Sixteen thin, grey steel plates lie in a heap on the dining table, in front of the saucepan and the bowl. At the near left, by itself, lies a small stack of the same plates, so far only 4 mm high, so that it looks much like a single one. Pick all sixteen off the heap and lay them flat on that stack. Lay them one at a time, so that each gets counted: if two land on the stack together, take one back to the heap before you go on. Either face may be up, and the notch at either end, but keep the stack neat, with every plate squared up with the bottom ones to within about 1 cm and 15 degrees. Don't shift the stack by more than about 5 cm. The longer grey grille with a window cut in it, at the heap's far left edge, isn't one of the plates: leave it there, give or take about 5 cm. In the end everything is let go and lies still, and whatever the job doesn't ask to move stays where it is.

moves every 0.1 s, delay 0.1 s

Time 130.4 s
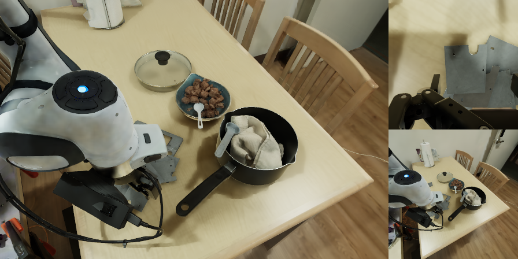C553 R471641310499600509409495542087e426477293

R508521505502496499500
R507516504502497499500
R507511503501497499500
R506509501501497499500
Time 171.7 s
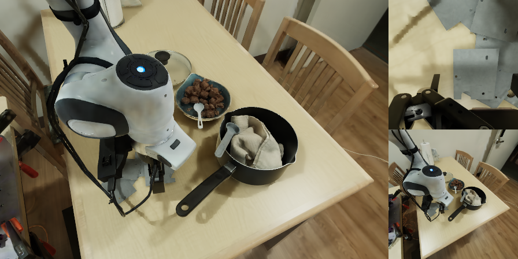C553 R484644323497600508483491598087e432481307

R506511504
R506507502
R506505501
R506504501
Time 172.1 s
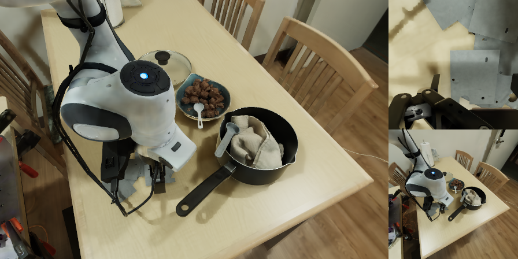C553 R484647324496600509483491598087e434484308

R505504500
R504504500
R502503500
R501502500
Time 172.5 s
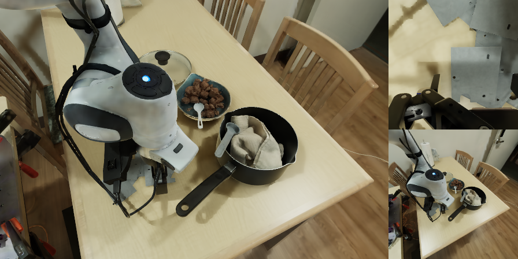C553 R485647324497599510483490598087e435484307

hold
hold
hold
hold
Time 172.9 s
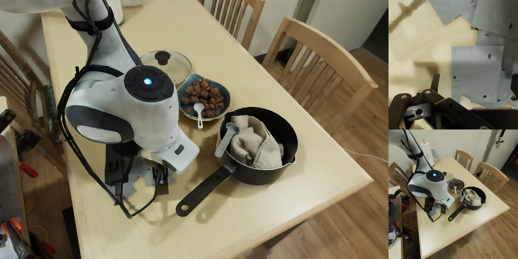C553 R485648324497599510482489598087e436485307

R500499500500500500460
R500498500500500500460
R500498500500500500461
R500498500500500500471
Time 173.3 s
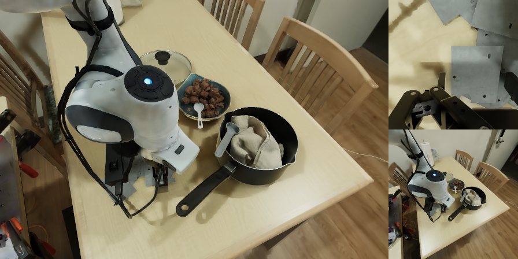C553 R485648325497599510482489598070e436485307

R500498500500500500480
R499498500499500500486
R499498500499500500486
R499498500499500500486
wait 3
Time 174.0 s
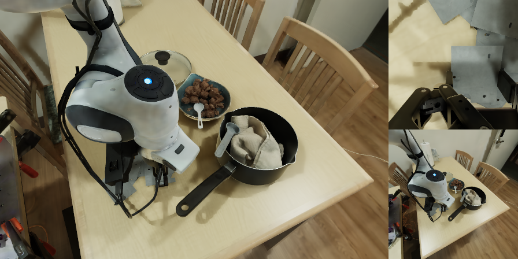C553 R486648325497599510482489598059e436485307

R499499498
R499499498
R499499498
R499499498
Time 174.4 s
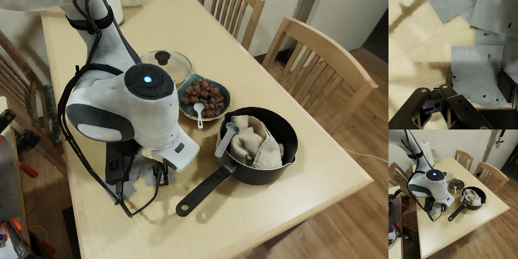C553 R486648325497599510481490598059e435485308

hold
hold
R498493500
R498487499
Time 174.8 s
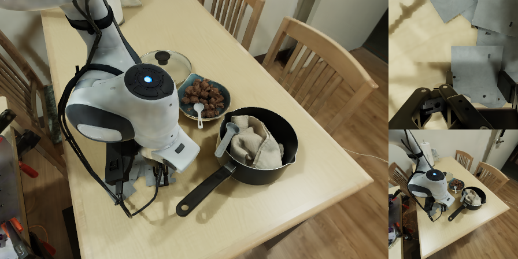C553 R486648324497600509482490598059e435484308

R495473504500499501490
R490460508500498501490
R478457525499496501490
R466457540498495500490
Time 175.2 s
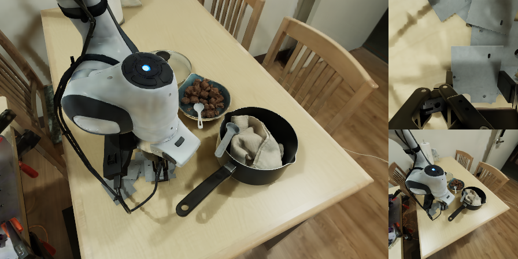C553 R486642326497600509481490598059e430481309

R454468555497494500490
R446478564497494500490
R444488566497494500490
R446494564497494500490
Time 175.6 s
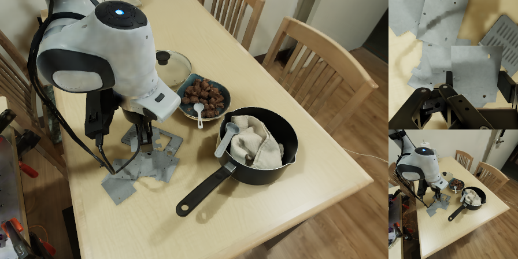C553 R474633344497600508476492597059e418473316

R450497563497494499490
R454499563497494498490
R456500564497494497490
R457501565497494497490
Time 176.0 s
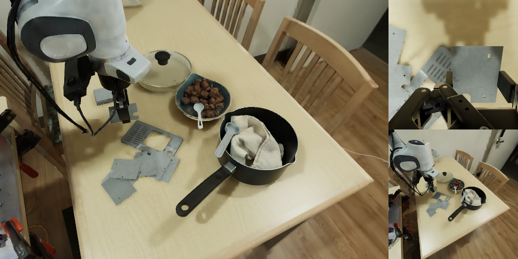C553 R456632365496600504471495595059e410471325

R460504564498494497490
R463507563498494497490
R471516556498495498490
R477525548497495499490
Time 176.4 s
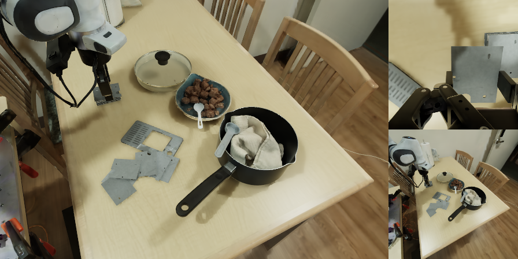C553 R441631384499600502465498594059e404472333

R488532534497497499490
R497536523497498500490
R505533513
R509529509
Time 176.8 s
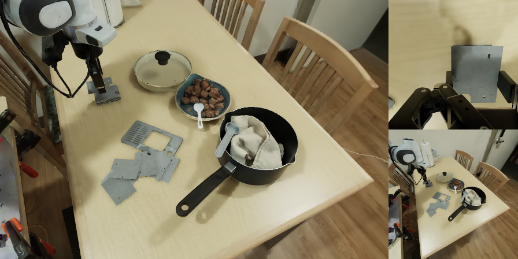C553 R434636393499600500463500593059e402475341

R509522507
R508517507
R506513507
R506511507
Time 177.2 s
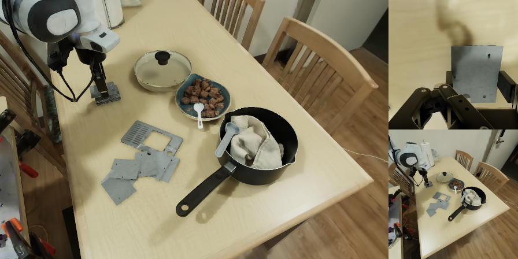C553 R435640394499600499463500593059e404478345

R505510506
R505509506
R505509506
R505509506
R505509505
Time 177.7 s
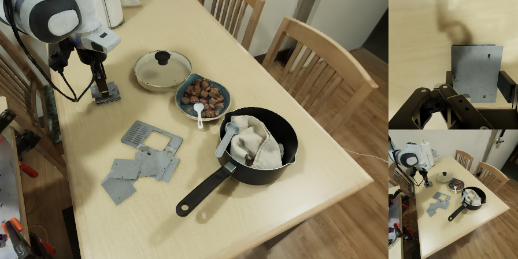C553 R435641394499600499462500593059e405479345

R504507503
R502505502
R501502500
hold
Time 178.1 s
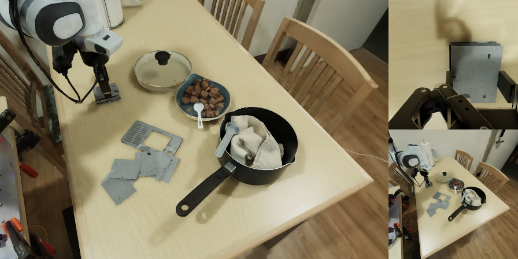C553 R436643395499600499462501592059e406481347

R500497499
R500497499
R500497499
R499497499
R499497500
R498497500
R498497500
R498497500
R498497500
R498498499
R497499498
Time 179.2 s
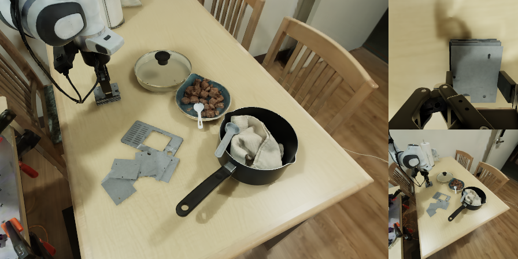C553 R437643396500600500462500592059e406481347

R497500498
R497500497
R498500498
hold
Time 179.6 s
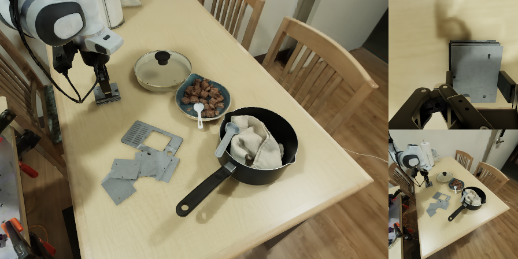C553 R436643396500600499462500592059e406481347

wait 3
R500503500
R500506499
R501506499
R501507500
R501507501500500500529
